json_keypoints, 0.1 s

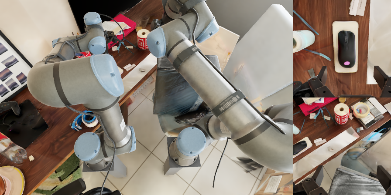R 459 -139 426, 46 10 -88, 22 -97 1, 88. L 519 193 149, 0 0 -100, -68 -73 0, 80. Camera -191 -34 971, 49 -1 -87, -4 -100 -1
{"right": {"points": [404.1, -151.0, 531.9, 447.1, -86.7, 425.5, 471.1, -191.6, 426.3]}, "left": {"points": [518.6, 192.7, 269.0, 485.0, 156.1, 148.9, 553.1, 229.4, 149.2]}}

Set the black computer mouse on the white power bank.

{"done": true}
